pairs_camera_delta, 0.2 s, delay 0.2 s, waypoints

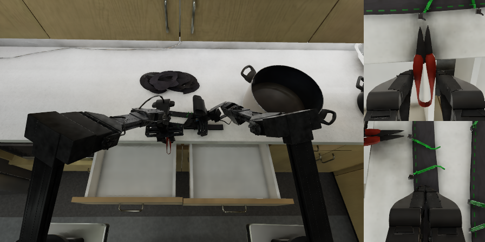R 16 20 836, -76 31 57, -1 -88 47, 0. L -59 88 797, 12 48 87, 99 -7 -10, 23. Camera 766, 1 -46 -89

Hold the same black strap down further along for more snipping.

R: position x=+3 y=+7 z=+4 rotation rx=-0.4 ry=+0.8 rz=-0.1 | L: position x=+1 y=-4 z=-6 rotation rx=+0.6 ry=+0.4 rz=+0.3 grip=+1
